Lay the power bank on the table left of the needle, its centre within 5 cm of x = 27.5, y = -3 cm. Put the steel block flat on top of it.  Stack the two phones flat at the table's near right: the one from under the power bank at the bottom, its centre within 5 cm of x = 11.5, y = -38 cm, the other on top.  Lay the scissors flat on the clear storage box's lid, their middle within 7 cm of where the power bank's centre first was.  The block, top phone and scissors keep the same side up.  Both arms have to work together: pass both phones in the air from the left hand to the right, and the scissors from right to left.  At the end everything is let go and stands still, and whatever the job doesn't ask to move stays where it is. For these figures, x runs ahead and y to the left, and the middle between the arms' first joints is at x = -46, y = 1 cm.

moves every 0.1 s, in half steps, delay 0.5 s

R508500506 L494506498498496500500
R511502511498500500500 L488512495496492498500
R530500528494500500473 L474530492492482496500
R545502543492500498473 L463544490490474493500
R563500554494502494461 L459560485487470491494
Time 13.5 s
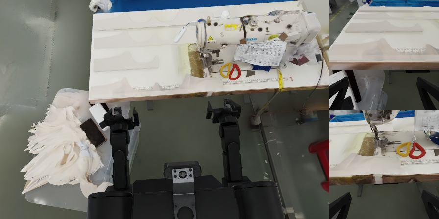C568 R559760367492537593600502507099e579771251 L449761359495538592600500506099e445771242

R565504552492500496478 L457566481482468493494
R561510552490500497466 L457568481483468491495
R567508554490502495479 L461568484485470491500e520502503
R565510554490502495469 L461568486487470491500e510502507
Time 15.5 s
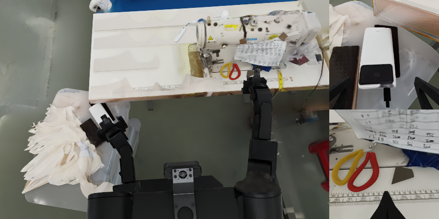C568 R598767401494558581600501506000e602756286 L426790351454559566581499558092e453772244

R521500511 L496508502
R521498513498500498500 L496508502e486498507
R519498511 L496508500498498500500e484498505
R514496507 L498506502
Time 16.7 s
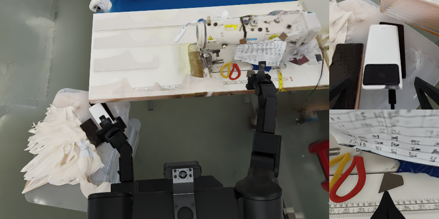C568 R603769406495561579600501506000e605752291 L424792351451561563579500561092e449772245

hold
hold
R503506508
R505514518
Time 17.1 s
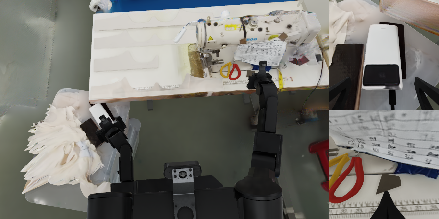C568 R604768406495561579600501506000e606752291 L424792351451561563579501561092e449772246

R507520522
R507522522
R507520514
R505516508
R504512502
R502508500
R502506500
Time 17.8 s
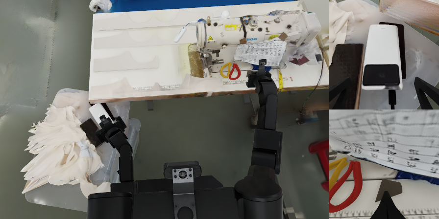C568 R604770410494560580600502506000e605750294 L424792351451561563579501561092e449772246

R500504500
R500506500
R500504500
R500506500
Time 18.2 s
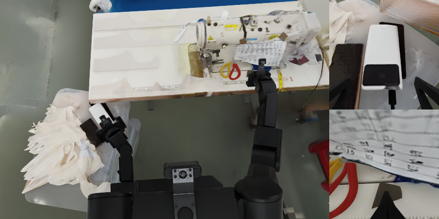C568 R605772412494561579600502506000e605749296 L424792351451561563579501561092e449772246

R500506500
R500510498
R500514498
R500518498
R498522498
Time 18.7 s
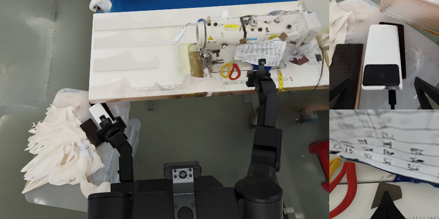C568 R605773412494561579600502506000e605749296 L424792351451561563579501561092e449772246

R498522498
R496522498
R496518496
R496516496
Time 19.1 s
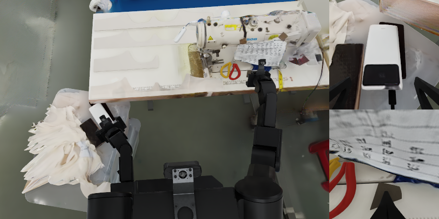C568 R605773412494560580600502506000e605749296 L424792351451561563579501561092e449772246

R494516496
R494516496
R495514488
R495514482
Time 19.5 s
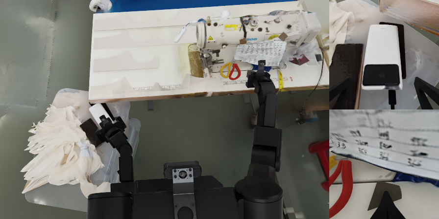C568 R605775412495560580600501506000e605749296 L424792351451561563579501561092e449772246

R496508474
R496514464
R499516460
R500512462
R502510468
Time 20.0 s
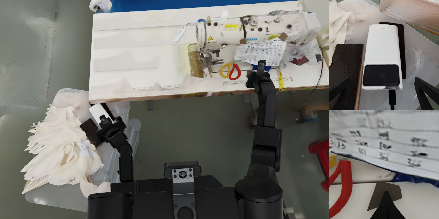C568 R605775412495560580600501506000e605749296 L424792351451561563579501561092e449772246

R504512472
R505500480
R505488484
R507474490496504500514
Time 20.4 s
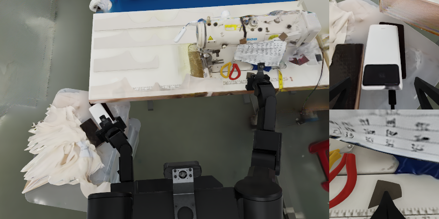C568 R605775408494560580600500507000e606751292 L424792351451561563579501561092e449772246

R506458498496504500510
R503460510496506500540
R503468518496510500540
R499476524494508500533
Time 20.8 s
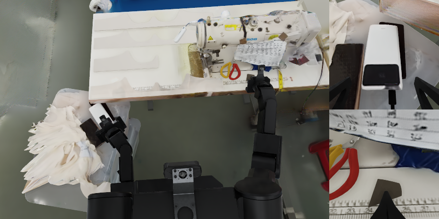C568 R604775406494561579600501507000e606752290 L424792351451561563579501561092e449772246

R493490520492506500513
R487502517492506500524
R483510515490508501521
R477510513494504504512
